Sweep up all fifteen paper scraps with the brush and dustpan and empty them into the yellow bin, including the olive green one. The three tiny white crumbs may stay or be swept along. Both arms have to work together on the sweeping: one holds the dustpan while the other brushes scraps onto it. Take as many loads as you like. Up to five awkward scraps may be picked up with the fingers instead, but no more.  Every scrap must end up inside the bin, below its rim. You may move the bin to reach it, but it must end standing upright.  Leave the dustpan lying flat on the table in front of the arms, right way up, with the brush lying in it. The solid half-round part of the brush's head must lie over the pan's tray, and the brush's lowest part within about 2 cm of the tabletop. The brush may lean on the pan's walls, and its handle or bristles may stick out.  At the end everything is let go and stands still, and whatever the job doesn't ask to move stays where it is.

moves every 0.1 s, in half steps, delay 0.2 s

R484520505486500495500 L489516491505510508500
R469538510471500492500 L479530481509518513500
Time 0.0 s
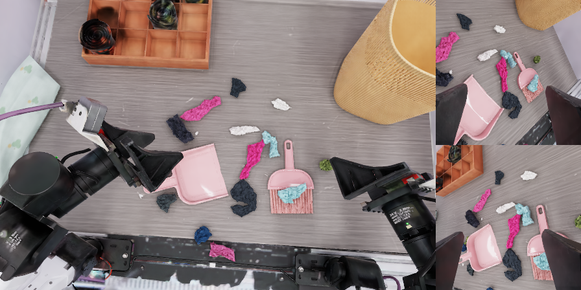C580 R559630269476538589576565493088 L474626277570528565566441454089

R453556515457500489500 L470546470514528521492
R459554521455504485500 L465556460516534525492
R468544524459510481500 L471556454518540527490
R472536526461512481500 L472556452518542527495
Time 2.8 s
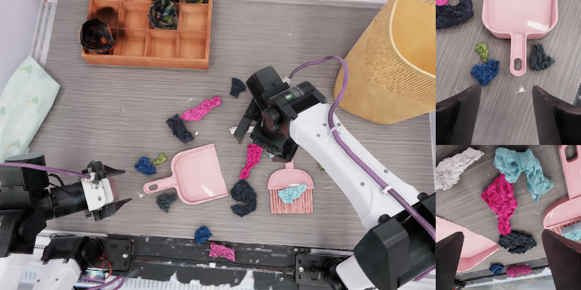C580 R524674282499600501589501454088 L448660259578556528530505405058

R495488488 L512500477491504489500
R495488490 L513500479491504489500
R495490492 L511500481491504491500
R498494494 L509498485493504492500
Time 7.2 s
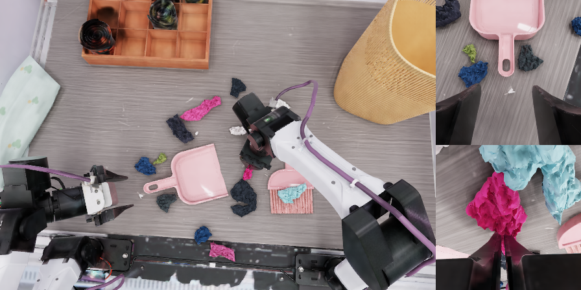C580 R520688274500600498589499454004 L450660255581554523528499404058

R495396508
R496386504
R502418496
R505454490
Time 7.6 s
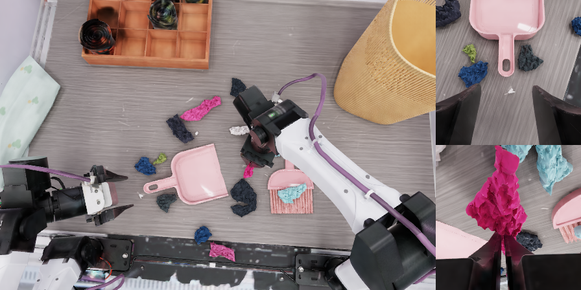C580 R519676276499600501589501454004 L450660255581554523528499404058

R507484485494500496500
R505494490
R500494496
R500494498
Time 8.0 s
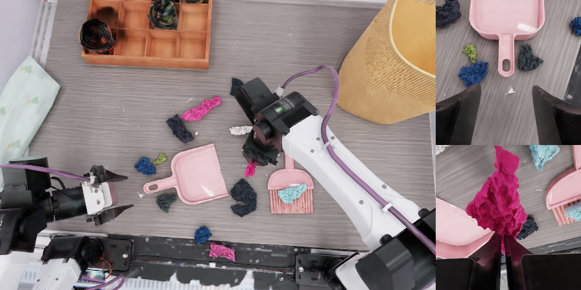C580 R520670275500600499589500454004 L450660255581554523528499404058

R498494500
R496494502
R496496504
R496498504
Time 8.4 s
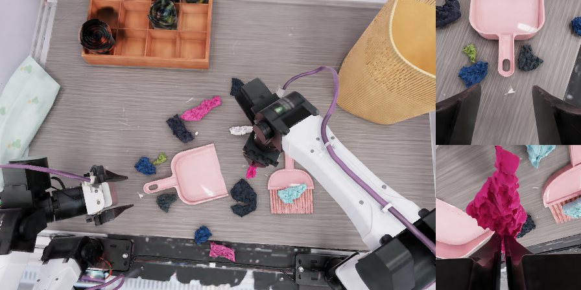C580 R520670274500600498589499454004 L450660255581554523528499404058

hold
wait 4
R503474512510498495500 L512516505500500498494
R506446526520496493500 L525532508500500498494
R509422535527496488500 L535546514500500500495
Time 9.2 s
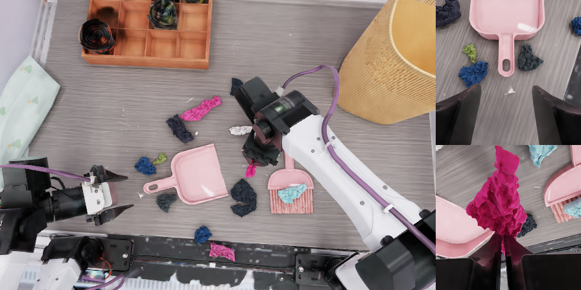C580 R520669275500600499589500454004 L450661255581554523528500404056

R512436527523496490500 L523532518
R520432523523496488500 L522528530504492500500
R524428522523496486500 L523530536506490500500
R522416532529494484500 L531542534504492500500
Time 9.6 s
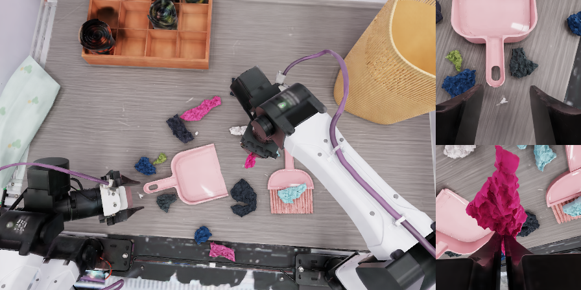C580 R519660280503599511590502456004 L455668254582554519524498403052

R518432527525494486500 L524530528502494500500
R522432524525494484500 L518518533504492500500
R526430524525492482500 L515508535506490500500
R526414532529492482500 L518510529506492500500
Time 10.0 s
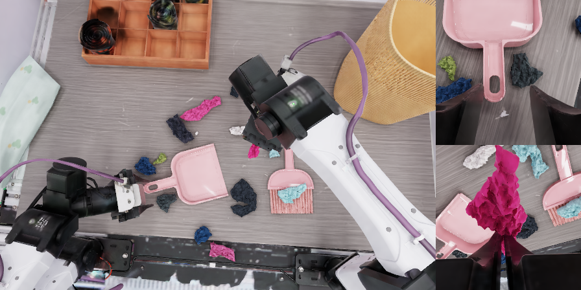C580 R520649284507597523590504457004 L459674256582555519524497403052

R522434528523492484500 L514510521504492500500
R528436526523492482500 L514510521502492500500
R532440526523492480500 L514510523502492500500
R532424532528492478500 L518514523502494500500
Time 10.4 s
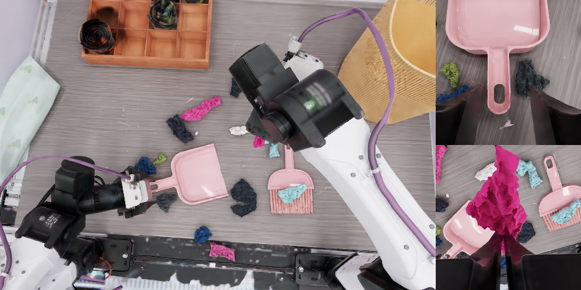C580 R522638288510593535591505459004 L461676257582554520525499403052

R524442528523492482500 L511512519502494500500
R532444526523492480500 L509506519504494500500
R540446525522492478500 L507498520506494498500
R548432529526492478500 L509498517504494498500
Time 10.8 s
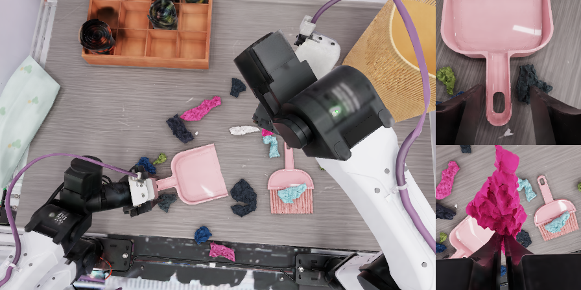C580 R524627292513587547592506462004 L463679257581555519525497403052

R538440525523494482500 L505498516504494498500
R550436522525496482500 L503498514504494500500
R563432517525496482500 L501498514
R575422517529496482500 L501498512
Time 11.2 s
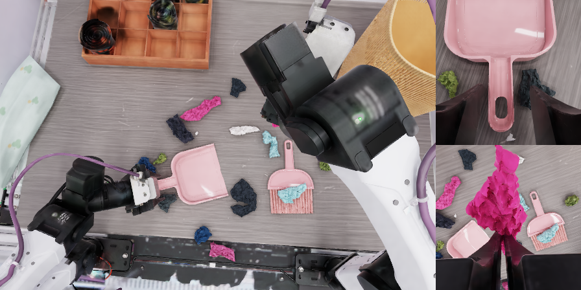C580 R528619295517582555594504466004 L464678259582554521525499403052

R563430515525496486500 L501498510
R567430513527496488500 L501500508
R569436513525496488500 L500500506
R581436512527496488500
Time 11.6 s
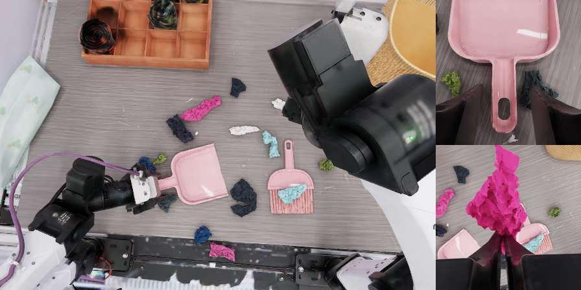C580 R536610294520576562595501468004 L465678260581554523527500404052

R567454513521498488500
R567462509519498489500
R567468507517496489500
R581472504515496489500
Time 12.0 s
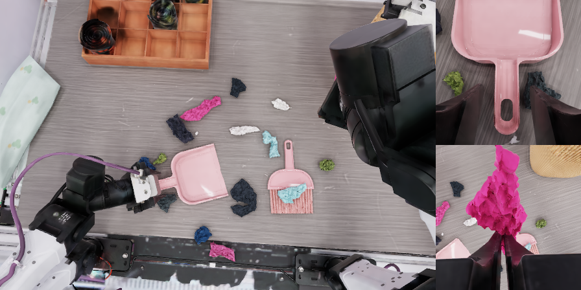C580 R547601293521569570595503469004 L465678260581554523528500404052

R563476508513496491500
R559468506516494495500
R557472506514492495500
R571478505512490493500
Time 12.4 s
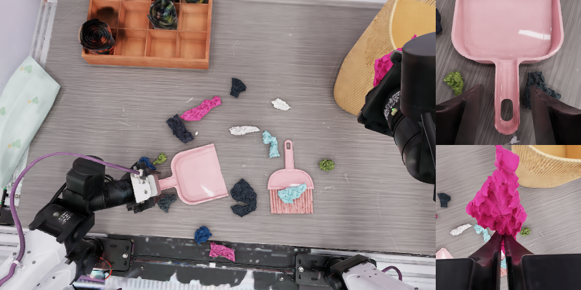C580 R558597291525564573595501467004 L465678260581554523528500404052

R555482508510492493500
R553478516512490495500
R554478526512488495500
R573482533512488495500
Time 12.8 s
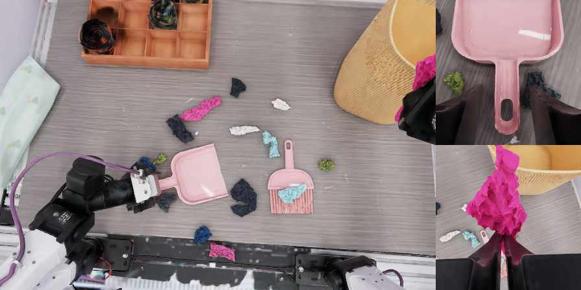C580 R568593288526560575595500468004 L465678260581554523528500404052

R578484549512490495500
R569486561512486495500
R562486576512484495500
R557492594512484495500
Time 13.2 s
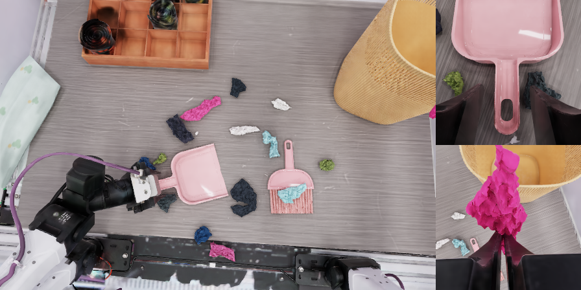C580 R582592290528559576594500465004 L465678260581554523528500404052

R556490604512484495500
R552486609514486495500
R536482584514488495500
R538484581516490495500
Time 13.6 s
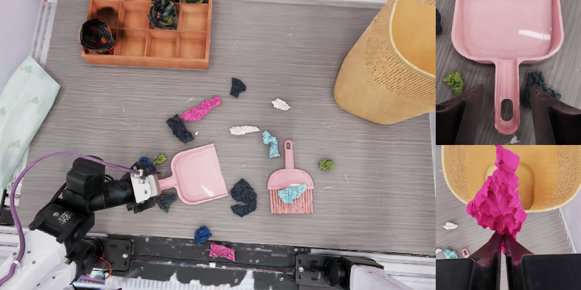C580 R591594301526560576595500468004 L464678260581554523528500404052

R538488575514490495500
R544486581516492495500
R544490577514494495500
R535498566512492495500
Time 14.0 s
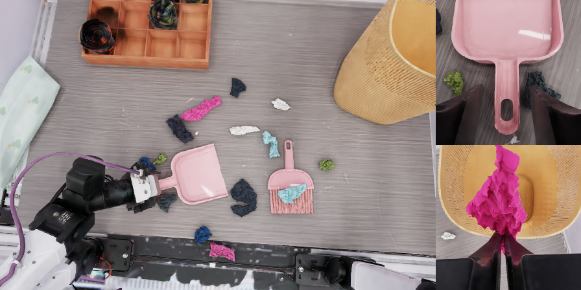C580 R597594309525559577595500469004 L464678260581554523528500404052

R528496556512492495500
R524492548514494495500
R523488546514494495500
R521490545514494495500
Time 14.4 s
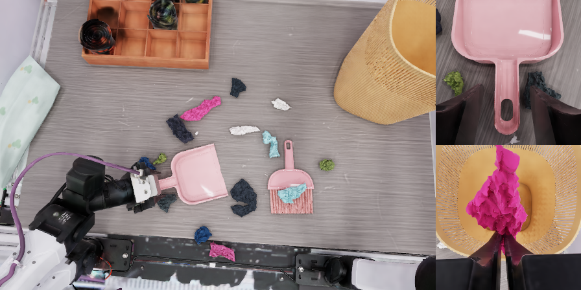C580 R600597314524560576595500470004 L464678260581554523528500404052

R523492544514494495500
R523492542514496495500
R523494542512496495500
R521496541512496495500
